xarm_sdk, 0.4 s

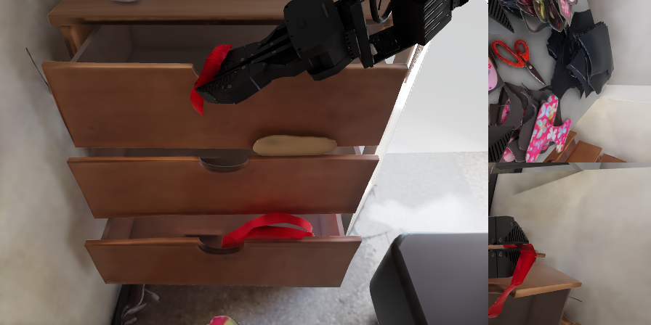R 561 -159 157, 87 -1 -50, 14 -96 26, 4. L 371 436 200, 73 -34 -59, -42 -91 0, 108. Camera 518 222 409, 0 -70 -71, -100 0 1
right.set_servo_cartesian([560.7, -159.1, 157.0, 152.5, -55.9, 31.6])
right.set_gripper_position(30)
left.set_servo_cartesian([370.5, 436.3, 199.5, 179.6, -53.6, -24.2])
left.set_gripper_position(850)

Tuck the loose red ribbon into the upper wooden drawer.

right.set_servo_cartesian([546.9, -212.6, 228.6, 149.2, -62.0, 30.4])
right.set_gripper_position(0)
